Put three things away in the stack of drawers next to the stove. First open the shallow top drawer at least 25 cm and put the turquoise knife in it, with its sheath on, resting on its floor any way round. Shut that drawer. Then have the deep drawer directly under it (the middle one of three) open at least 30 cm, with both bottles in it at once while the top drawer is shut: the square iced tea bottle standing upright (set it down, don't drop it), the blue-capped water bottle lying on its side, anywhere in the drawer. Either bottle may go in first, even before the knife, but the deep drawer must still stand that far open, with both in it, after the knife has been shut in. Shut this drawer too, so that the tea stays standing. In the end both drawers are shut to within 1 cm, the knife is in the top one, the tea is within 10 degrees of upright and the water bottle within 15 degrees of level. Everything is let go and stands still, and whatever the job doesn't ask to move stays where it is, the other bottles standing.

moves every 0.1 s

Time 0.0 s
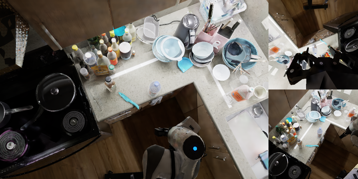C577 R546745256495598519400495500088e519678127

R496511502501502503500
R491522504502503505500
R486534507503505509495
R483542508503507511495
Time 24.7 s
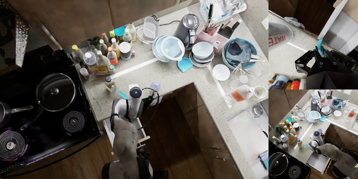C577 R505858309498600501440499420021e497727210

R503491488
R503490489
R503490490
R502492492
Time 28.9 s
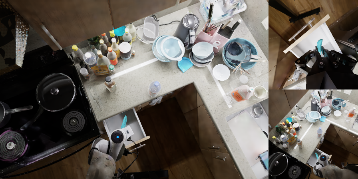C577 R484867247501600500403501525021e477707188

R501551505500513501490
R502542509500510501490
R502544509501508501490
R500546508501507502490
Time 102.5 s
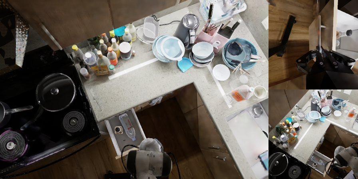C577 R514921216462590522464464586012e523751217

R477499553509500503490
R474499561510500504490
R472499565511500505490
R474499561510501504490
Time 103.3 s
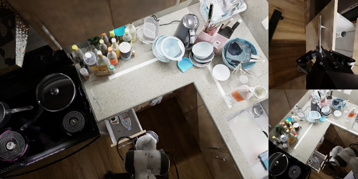C577 R503921241457584533464451579012e520753218

R475499561512501505490
R476499558511502506490
R475499560513502506490
R474499562514502507490
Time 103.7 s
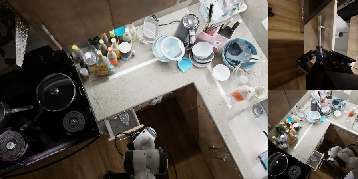C577 R498921252455580539466444576012e519755218

R476499559514502507490
R475499561515502507490
R474499563516502507490e488523500
R476499559515502507490
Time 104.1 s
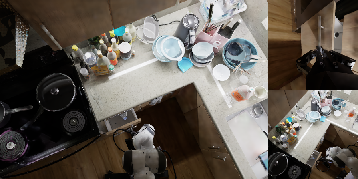C577 R494921263451574546469436571012e518759218

R475499561517501507490
R475499562517501507490
R477499557517501506490
R478499554516501506490
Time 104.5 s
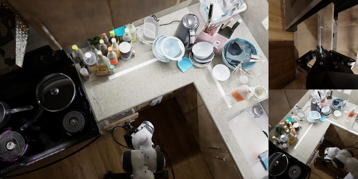C577 R487921277447565554473426562012e516765218

R480499549515501505490
R484499541513501504490
R486499536511501503490
R488499532510501503490
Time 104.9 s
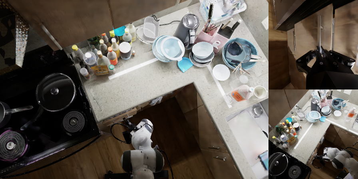C577 R484921285445560559476421557012e516769218

R489499529509501503490
R491499525508501502490
R491499523507501502490
R492499523507501502490
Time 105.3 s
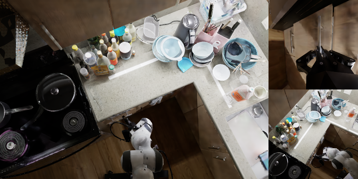C577 R483921289444557561477419554012e516772217

R492499523507501502490
R491499523507501502490
R492499522507502502490
R493499519506502502490
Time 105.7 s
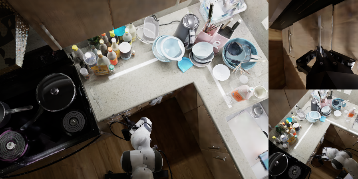C577 R481921291444555562477418553012e515773217

R494499516506501502490
R495499514505501502490
R496500513505501502490
R496500512505501502490
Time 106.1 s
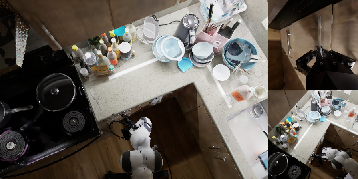C577 R481921293444554563478417551012e515774217

R496500511505501501490
R498500509503501501490
R499500505
R499500505
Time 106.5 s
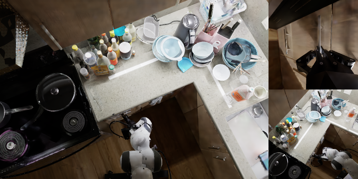C577 R480921294444551565479415549012e514776217

R499500505
R499500505
R499500505
R499500505
R499500505
R499500505
R499500505
R499500505
R500498502501500500518
R500497498501500500518
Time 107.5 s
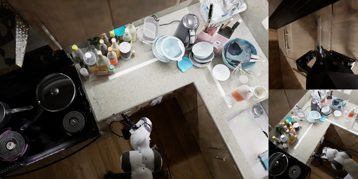C577 R480920295444551565480415549017e515776217

R506492492501500500518
R510489480499499499508
R518480465498499499505
R525469452497499499505
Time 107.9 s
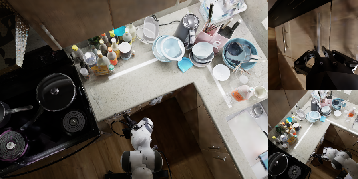C577 R483919294444549567480414547033e516774217

R529454444497499499520
R529443438497499499515
R518450447497499500527
R513448446496498500518
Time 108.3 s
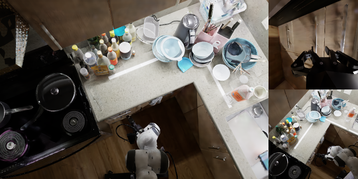C577 R493910285446549568480414546058e522762218

R509447445496497500510
R506452447496496501507
R505455450496496501506
R501465458497496501506
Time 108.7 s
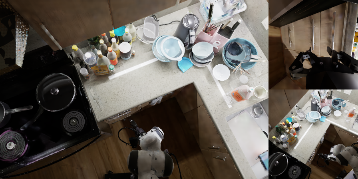C577 R497901279447550568480414547069e524751217

R496474465497496501500
R493482470497496501500
R491486473497496501500
R491488475497496501500
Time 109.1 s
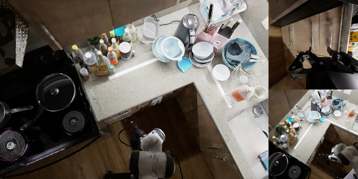C577 R498897276447550568480414547070e525747217

R492489477497496501500
R493490479497496501500
R495493481497498501500
R497497484
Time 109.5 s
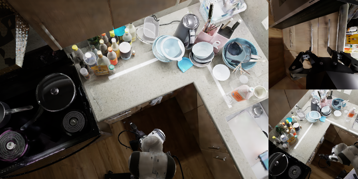C577 R497894273444550566479414547070e526744216

R498501489
R499504494
R500504499
R500504502
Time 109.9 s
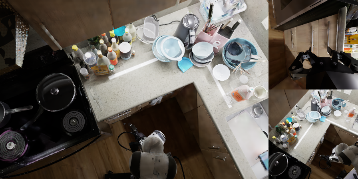C577 R496894270444551565480415549070e527742216

R500504502
R501504502
R501504502
R501504502
R501504502
R500503502
R500503501
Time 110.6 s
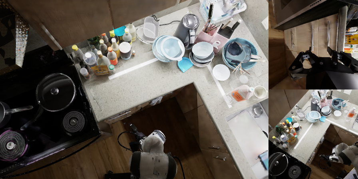C577 R497894270444551565479415549070e527742216

R499503501
R499503500
R499503500
R499502500
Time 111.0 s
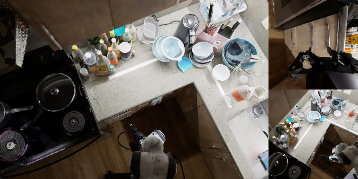C577 R496894270444551565479415549070e527743216

hold
hold
hold
hold
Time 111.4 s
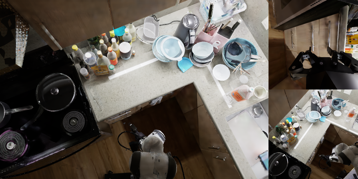C577 R496895270444551565479415549070e527743216

hold
hold
hold
hold
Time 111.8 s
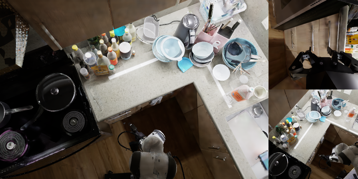C577 R496895270444551565479415549070e527743216

hold
hold
hold
hold
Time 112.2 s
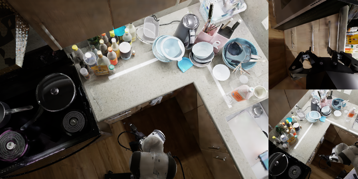C577 R496895270444551565479415549070e527743216

done
